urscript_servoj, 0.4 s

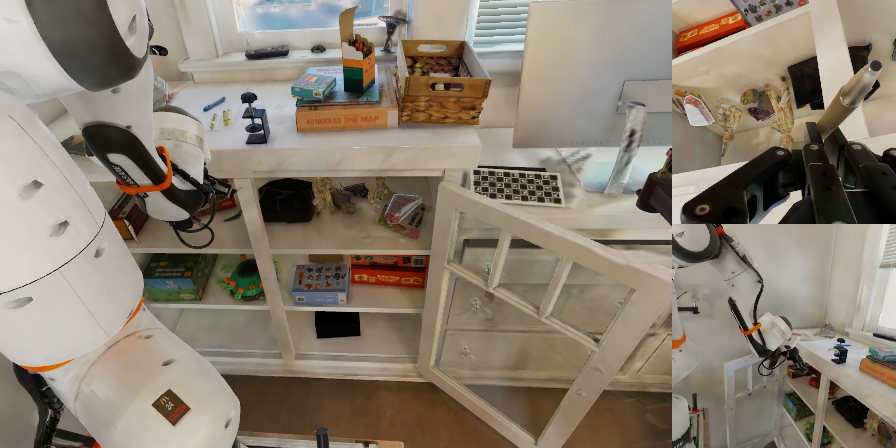R joints -31 -1 45 -142 -83 157 114, 545 116 324, 61 -24 -76, 41 91 4, 10. Camera -186 -253 853, 76 12 -64, 10 -99 -7
servoj([-0.5369, -0.0165, 0.7880, -2.4790, -1.4471, 2.7444, 1.9930])
rq_move(225)

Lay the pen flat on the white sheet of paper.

servoj([-0.3129, -0.2909, 0.6746, -2.4811, -0.8650, 2.7631, 1.4066])
rq_move(254)
